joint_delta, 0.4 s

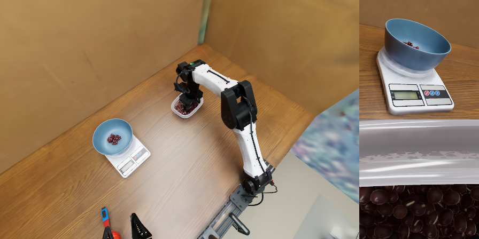R joints -12 137 117 -72 -3 -13, 450 -339 41, -1 4 -100, 3 -100 -4, 50. L joints -7 1 1 -4 14 -19, 232 177 181, 93 -36 -9, -31 -88 35, 89. Camera 152 25 766, 33 -33 -88, -68 -73 1

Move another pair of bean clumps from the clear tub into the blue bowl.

R499498469524496501499
